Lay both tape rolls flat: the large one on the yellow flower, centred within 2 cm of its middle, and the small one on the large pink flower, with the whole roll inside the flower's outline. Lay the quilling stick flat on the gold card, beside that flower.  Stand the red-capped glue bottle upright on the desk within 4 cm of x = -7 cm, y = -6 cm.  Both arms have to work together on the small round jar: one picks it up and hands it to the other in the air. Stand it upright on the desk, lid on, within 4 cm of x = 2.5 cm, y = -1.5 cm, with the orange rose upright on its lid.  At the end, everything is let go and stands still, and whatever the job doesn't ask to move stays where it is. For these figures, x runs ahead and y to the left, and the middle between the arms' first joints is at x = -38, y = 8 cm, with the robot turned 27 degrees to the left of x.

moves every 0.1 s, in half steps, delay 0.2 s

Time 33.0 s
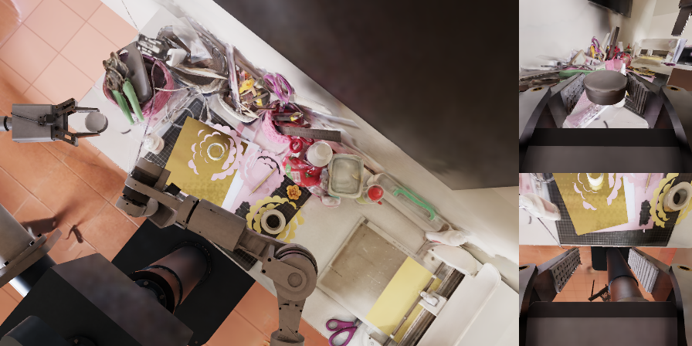C585 R443759256500600500578500437067e511668232 L395772311599512501501500400055e291742245

L633468426501534488500e515528612
L622470409501536493500e523522617
L606474397502536495500e529516620
L588482388501536497500e533508620
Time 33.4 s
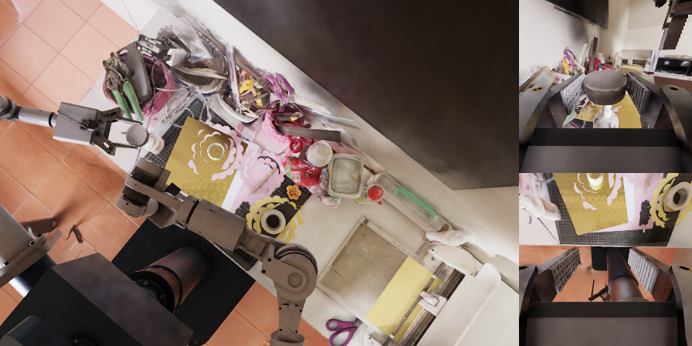C585 R443759256500600500578500437067e511668232 L424766298597503477477500403055e293748267

L568492388503534501500e538502616
L547500392504530503500e539494606
L528508402503528505500e538490595
L514518414504524507500e536486583
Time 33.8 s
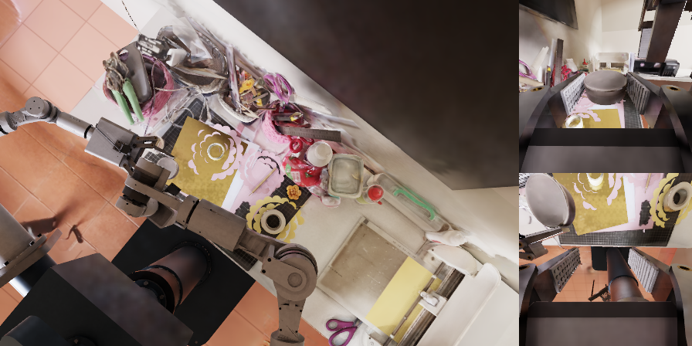C585 R443759256500600500578500437067e511668232 L442763275589503454454501411055e300750292

L504520430504518507500e530484570
L496520445502514508500e524484555
L494518463503510505500e519488540
L496512479502506504500e512492523
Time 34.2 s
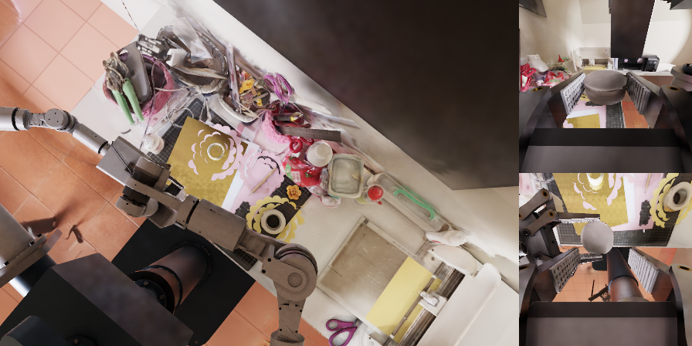C585 R443759256500600500578500437067e511668232 L445766258580508441441500419055e307747308

L499504494e505498509
hold
hold
hold
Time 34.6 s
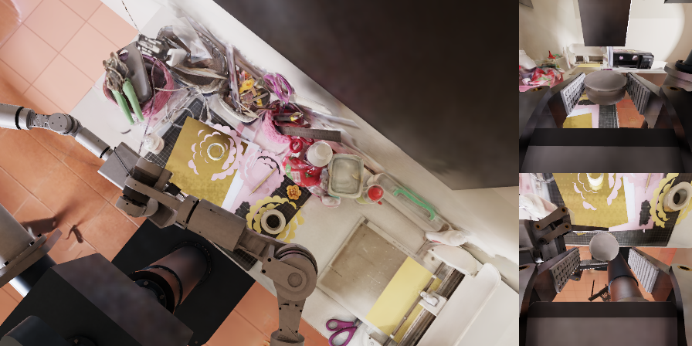C585 R443759256500600500578500437067e511668232 L445768254578510438438499422055e309746313

hold
R498506501
R500512500
R499518498
R500522500
R500524500
R500526500
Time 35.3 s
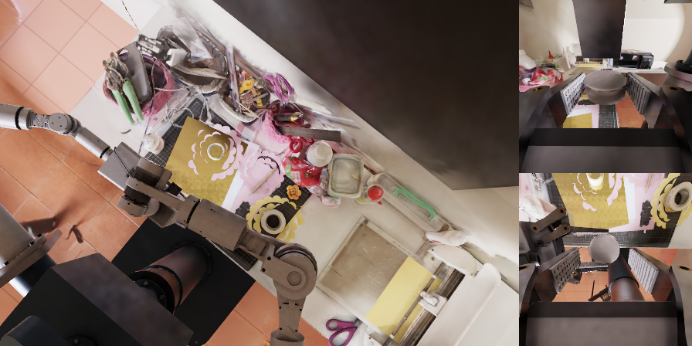C585 R444761256500600500578500437067e511669232 L445768254578510438438499422055e309746313

R499526498
R499524498
R500522500e498502501
R499522498e498500501
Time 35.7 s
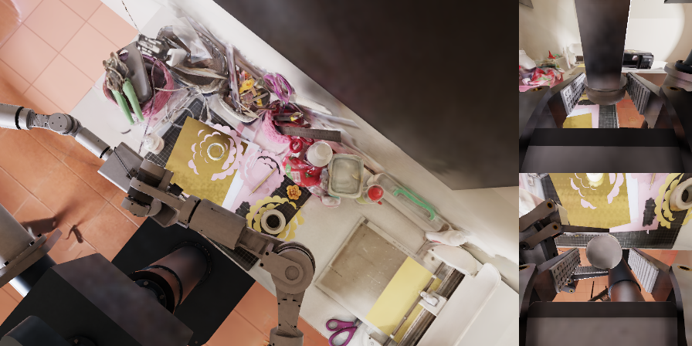C585 R443766256500600500578500437067e511672232 L445768254578510438438499422055e309746313

R502516499
R502512499
R500506500500500500480
R500502500500500500480
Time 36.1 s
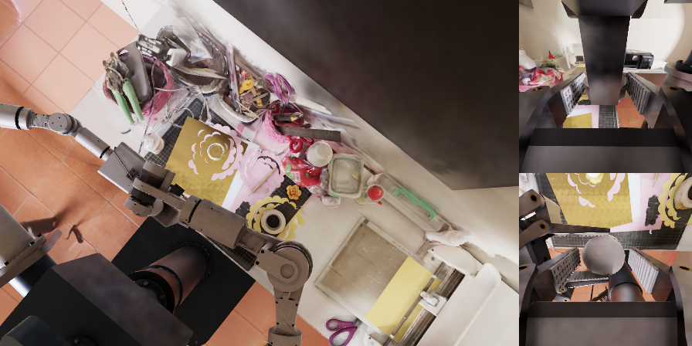C585 R443770256500600500578500437067e511673233 L445768254578510438438499422055e309746313

R500500500500500500485
R500500500500500500493
R500500500500500500493
R500500500500500500493
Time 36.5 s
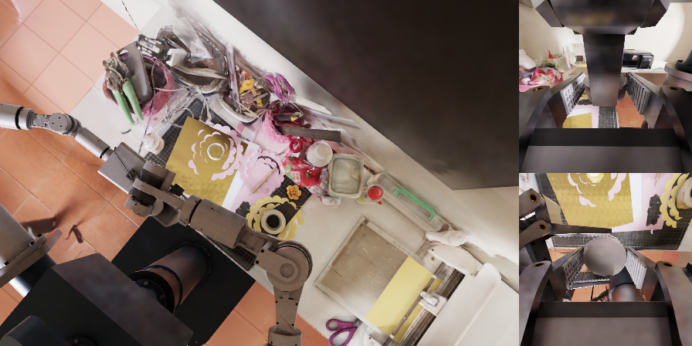C585 R443771256500600500578500437055e511674233 L445768254578510438438499422055e309746313

L500500500500500500518
L499500498500500500518
L500500500500500500514
L500500500500502500505
hold
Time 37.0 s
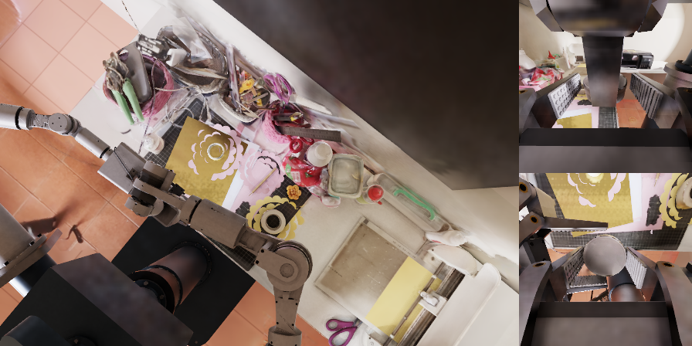C585 R443771256500600500578500437055e511674233 L445768254578510438438499422068e309746313

hold
hold
R503496496 L496496502
R506492495 L494492505
R510486493 L493490508
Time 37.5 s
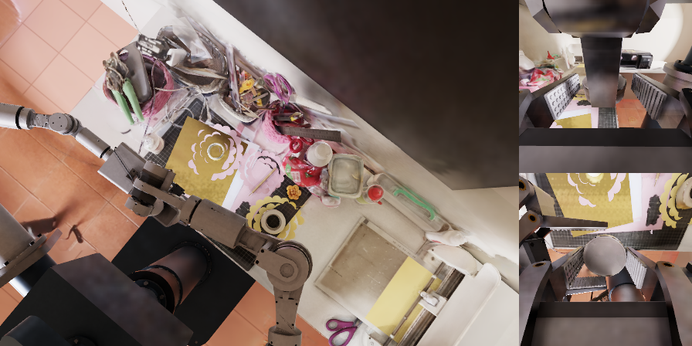C585 R443771256500600500578500437055e511673233 L445768254577510438437499422070e309746313

R511482492 L490488507
R511482492 L489486508
R511482492 L488484511
R511482492 L488486511
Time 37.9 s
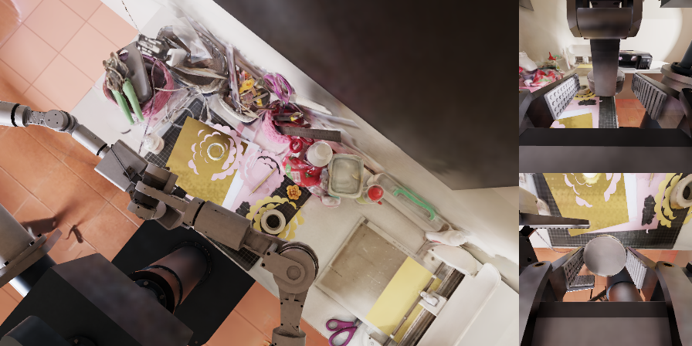C585 R445768254500600500578500437055e513672232 L443765256577510438437499422070e307744314

R513482491 L489486510
R510486493 L493488508
R506488495 L494492505
R505494497e503484496 L495496503
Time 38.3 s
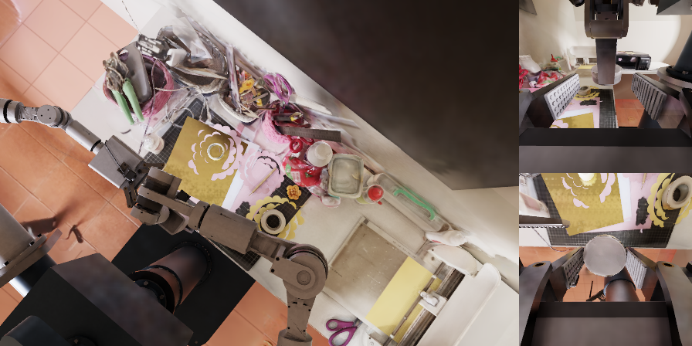C585 R448765252500600500578500437055e516669232 L441762258577510438437499422070e305741315

Re501488497
hold
hold
hold
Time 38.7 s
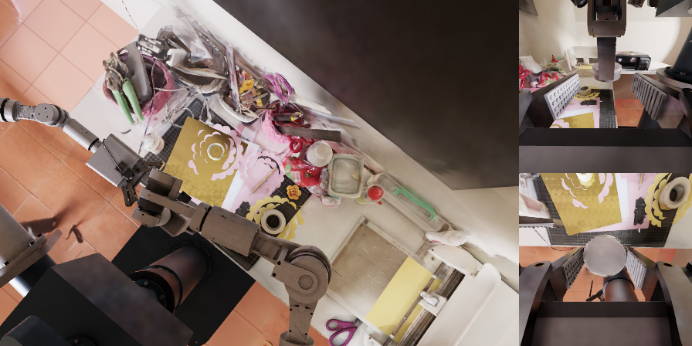C585 R448763251500600500578500437055e518667231 L440761258577510438437499422070e304740315

R518508509503500501490e517498498
R576534528508502498490e559498492
R651568538512502496490e608500477
R710594521509502495490e650500458
R747610477503502494490e667502435
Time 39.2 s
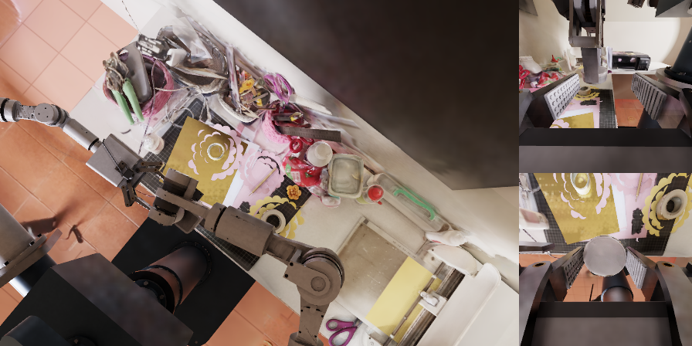C585 R459768256500600505578503437055e527666229 L440761258577510437437499422070e304740315

R752616420498500496490e668502412
R727606368493500499490e654500397
R681584337488502502490e624500397
R623560347487504505490e591498410
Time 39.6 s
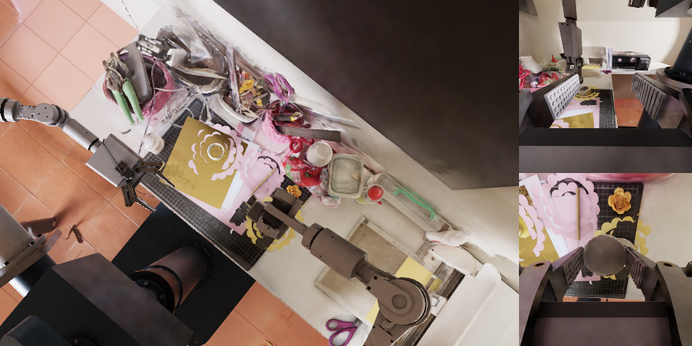C585 R510792247503600507578502438055e559666215 L440761258577510437437499422070e304740315

R568532401493504504490e552498444
R524510460e519498476
R503500494
hold
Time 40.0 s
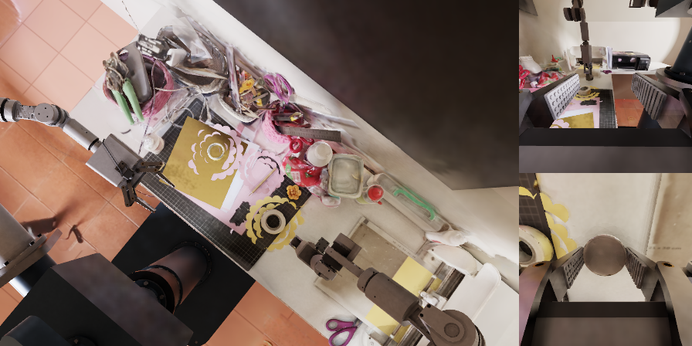C585 R533803221501600500577500436055e577666199 L440761258577510437437499422070e304740315

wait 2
R500506500
R501512502
R501516502
R501520502
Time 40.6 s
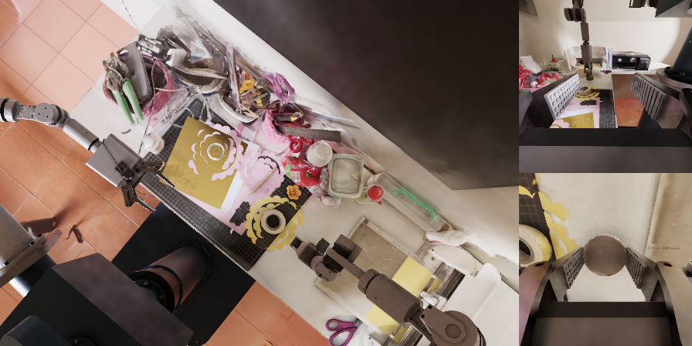C585 R533804221500600501578500437055e577667199 L440761258577510437437499422070e304740315

R500520500
R500516500
R500512500
R500510500
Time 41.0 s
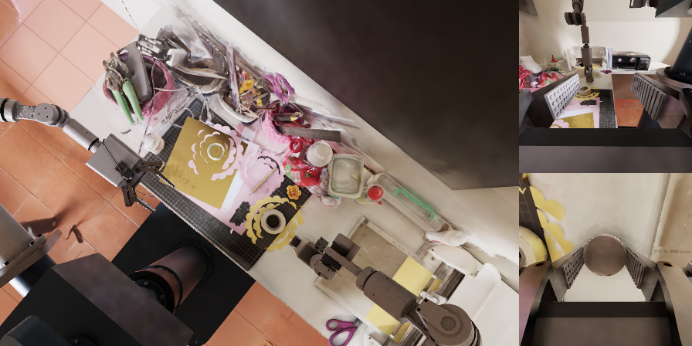C585 R533807221500600501578500437055e577670200 L440761258577510437437499422070e304740315

R500504500500500500514
R500500500500500500513
R500500500500500500511
hold
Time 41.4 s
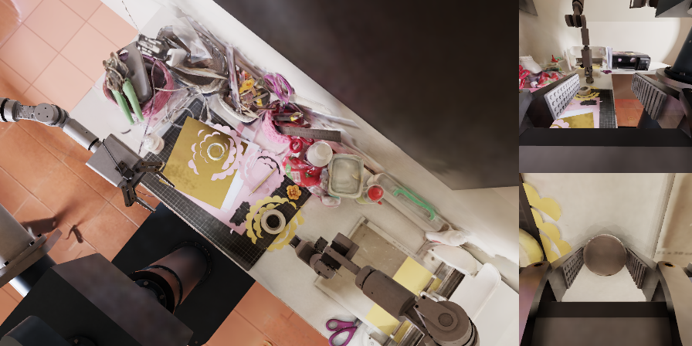C585 R533809221500600501578500437060e577671200 L440761258577510437437499422070e304740315

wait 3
R500494500
R500486500
R499480498
R500476500
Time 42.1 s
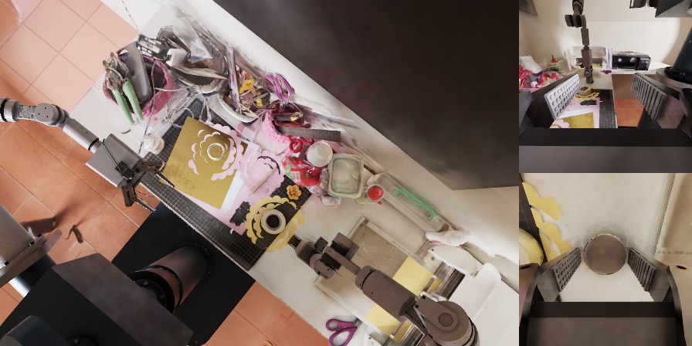C585 R533809221500600500578500437066e577671200 L440761258577510437437499422070e304740315

R501474502500500500495
R501474502500500500495
R501478502500500500495
R501482502
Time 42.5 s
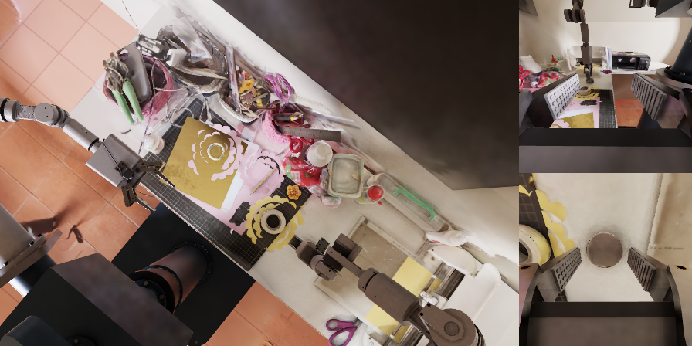C585 R533804221500600500577500437064e577667199 L440761258577510437437499422070e304740315

R501490502
hold
hold
hold
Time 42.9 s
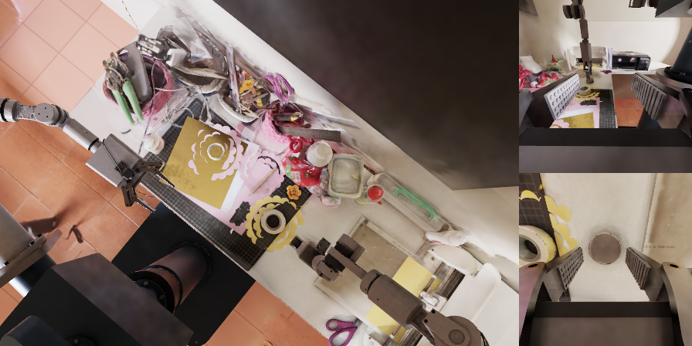C585 R533801221500600500577500437060e577664198 L440761258577510437437499422070e304740315

L503502496e503502501
L508508489504504498500e516510505
L516514478507512496500e536520513
L524520465508518494500e559530521
L532526454511524492500e577536525
L535532446516530492500e597536530
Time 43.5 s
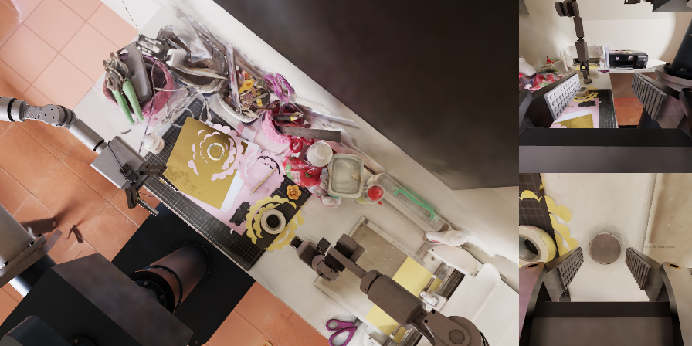C585 R533801221500600500577500437060e577664198 L442763255574511433433503426070e310743317

L538538439519534493500e614532533
L540546434525538491500e631526535
L540552434528542490500e646516534
L540560438534546491500e659502532
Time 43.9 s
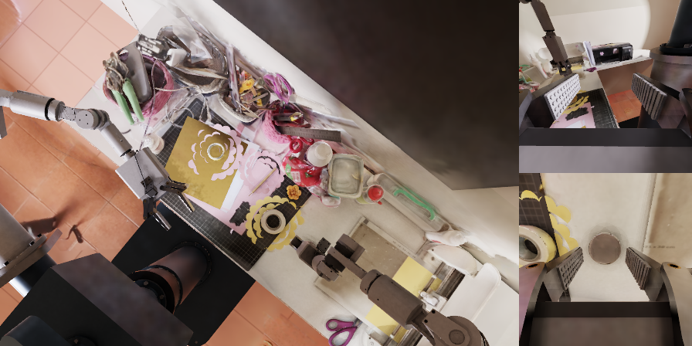C585 R533801221500600500577500437060e577664198 L449772243557517420418515445070e331750323

L537568447540548490500e669486525
L539572462546548489500e672468518
L541576483552548491500e675452510
L546574505556546491500e668436498
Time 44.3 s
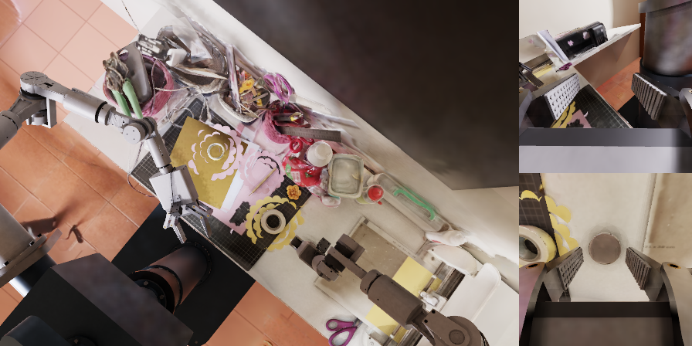C585 R533801221500600500577500437060e577664198 L457787231528538412406531483070e365749329

L554568530560542489500e661422488
L562556553562540490500e650412476
L570542574564536489500e637404464
L581522586563532487500e620402458
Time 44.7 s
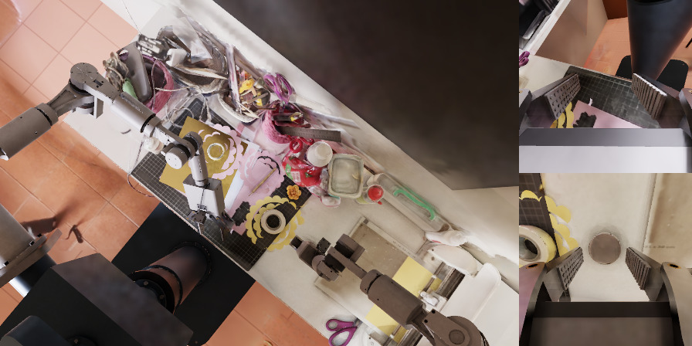C585 R533801221500600500577500437060e577664198 L466803234505572431410533529070e400735328

L588500594563528487500e606402452
L588482594559522487500e586410448
L584468592552516487500e567418451
L575460578545514488500e552428457
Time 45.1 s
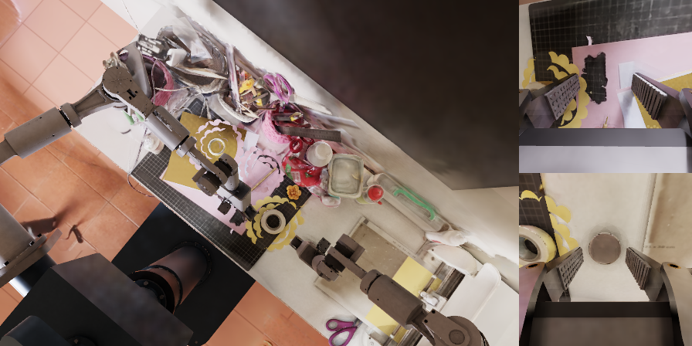C585 R533801221500600500577500437060e577664198 L483808254500596472423518561070e425716319

L564458566537510489500e540444459
L546464546526506493500e527460470
L526478525516504496500e516476483
L511492508505502497500e505490493
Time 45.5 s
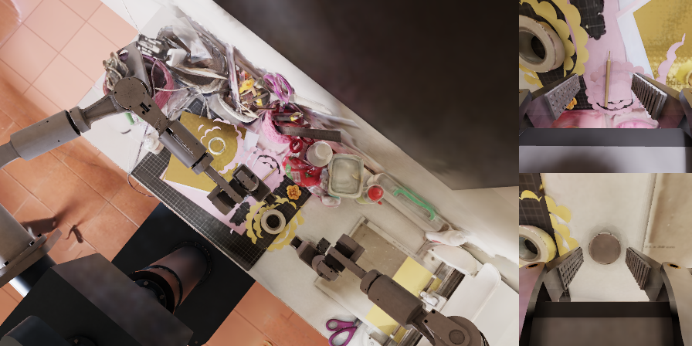C585 R533801221500600500577500437060e577664198 L498800270507600503430503571070e435702311

hold
hold
hold
hold
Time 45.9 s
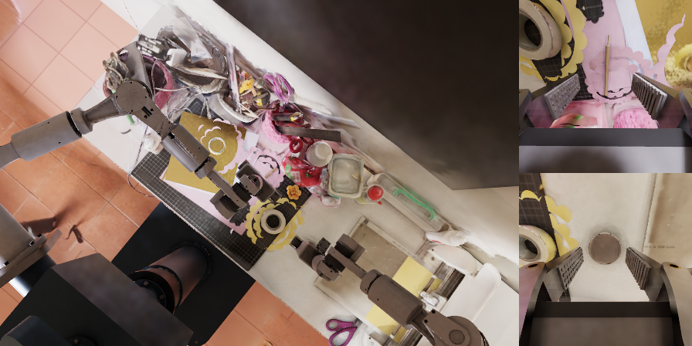C585 R533801221500600500577500437060e577664198 L500798272508599508431500572070e437700309

L495502498502496499488
L487504498502494499488
L483506498504492498467
L478508498505488497478
L476510497503488496466
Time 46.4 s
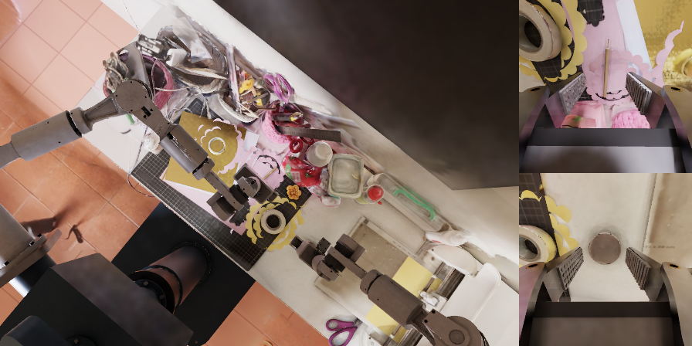C585 R533801221500600500577500437060e577664198 L499799272509599509428500570052e437700309

L478510496503488496482
L476508497505488497482e500494500
L476508497505488497500e502494499
L477508499505488497493
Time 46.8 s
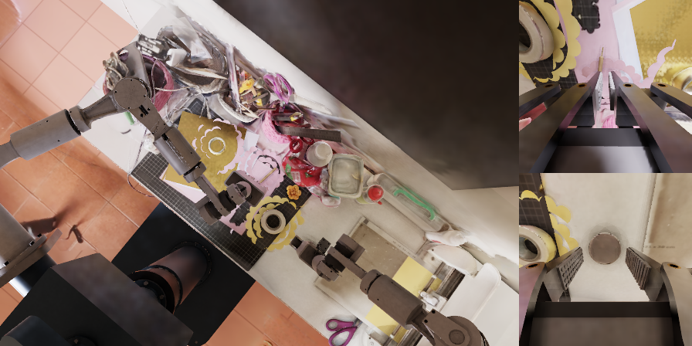C585 R533801221500600500577500437060e577664198 L493801271510599513421500562008e436700310

L478510498504488498500
L478510496504488498500
L478508496503488496500
L486506498501494497500
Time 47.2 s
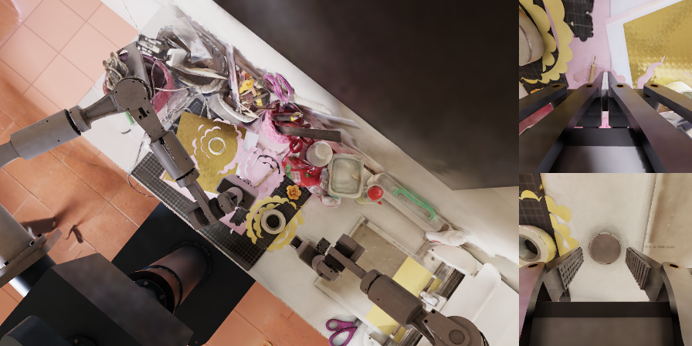C585 R533801221500600500577500437060e577664198 L489802271511598518416499554000e436700310

L488506499502494499500
L486508498504492498500
L487508498504494498500
L490510498
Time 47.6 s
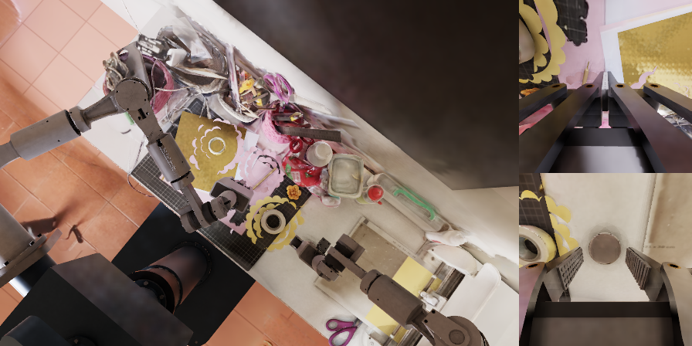C585 R533801221500600500577500437060e577664198 L485804271511597520412500548000e436702310

L493510499500496500500
L495510498
L496506497e504494495
L497508499e504494495
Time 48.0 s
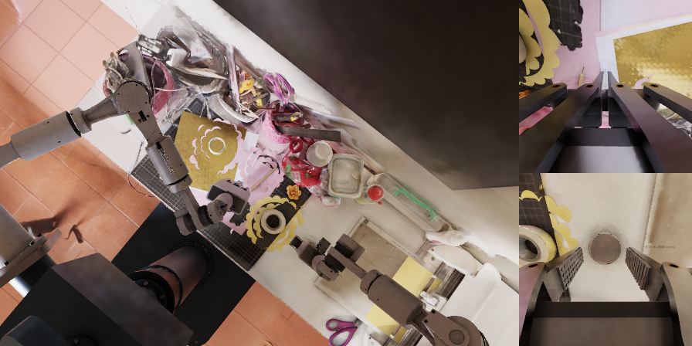C585 R533801221500600500577500437060e577664198 L483806270511597522411500545000e436703309

L501508502
L500508500
L500506500
L498506501
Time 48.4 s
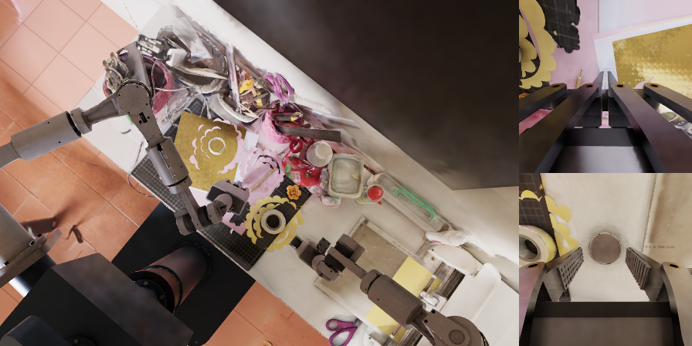C585 R533801221500600500577500437060e577664198 L483807270511597522411500545000e436703309

L500506500
L500504500
L499502498
L498502496
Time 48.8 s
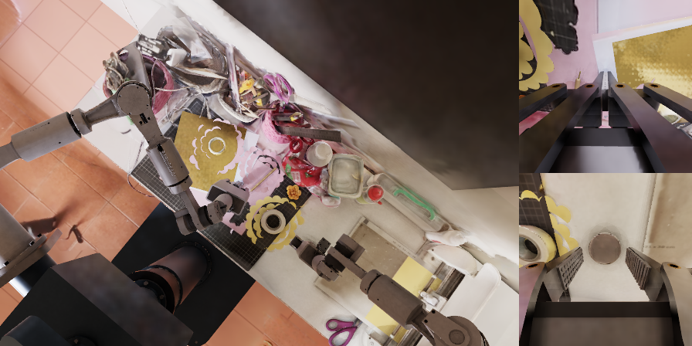C585 R533801221500600500577500437060e577664198 L483808270511597522411500545000e436703309

L498500496
hold
L498500496
L497500495
L499500494
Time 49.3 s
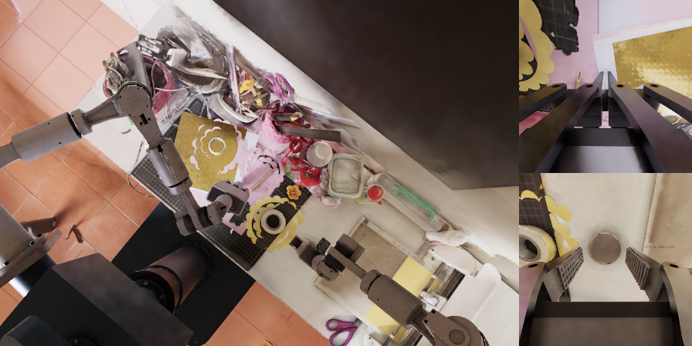C585 R533801221500600500577500437060e577664198 L483809270511597522411500545000e436704308

L500500496
L498500496
hold
L498500496
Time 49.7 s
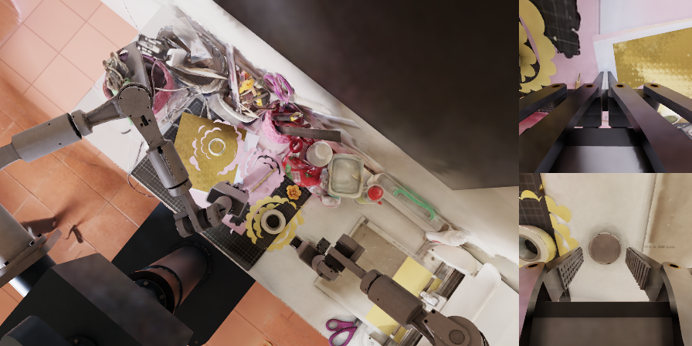C585 R533801221500600500577500437060e577664198 L483809269511597523411500545000e437704308

L498502496
L497502495
L498500496
hold
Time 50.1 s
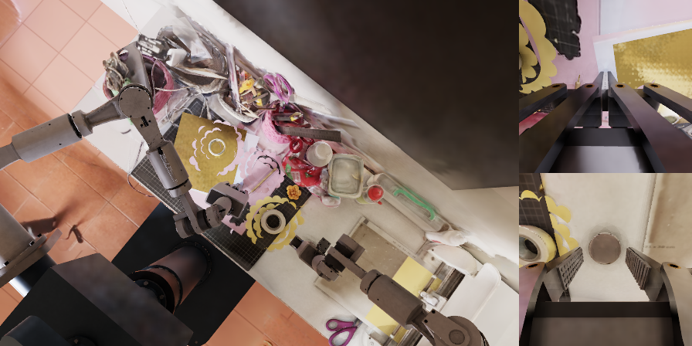C585 R533801221500600500577500437060e577664198 L482809268511597523411500545000e437704307

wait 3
L500500496
L499500494
L497500490
L496500488
L495500487
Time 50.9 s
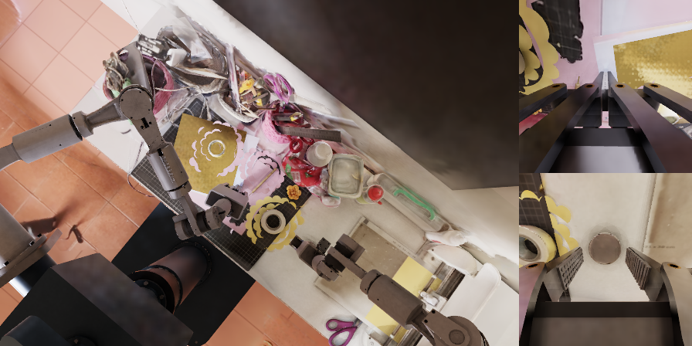C585 R533801221500600500577500437060e577664198 L482809267511597523411500545000e437704307

L495500487
L496500488
L496500488
L497500490
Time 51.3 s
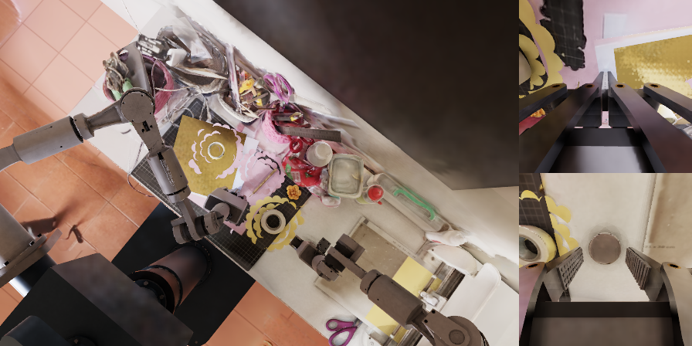C585 R533801221500600500577500437060e577664198 L481809265511597523411500545000e438704305

L498500492
L500494496502500499514
L500488500502500499506
L506486503498504501516
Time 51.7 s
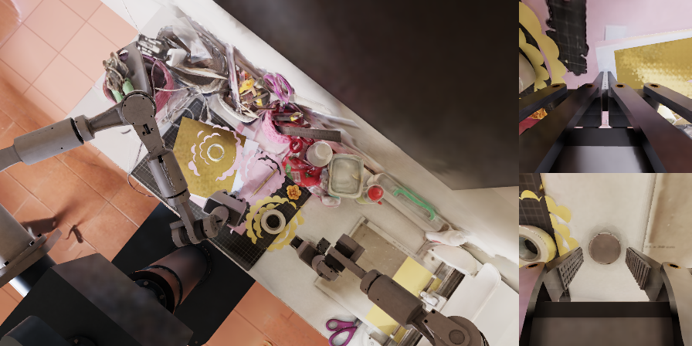C585 R533801221500600500577500437060e577664198 L480809263511597523411500545000e438704304

L513486504496510502511
L521490509496512502530
L524494512495514503524
L524494512496516505523
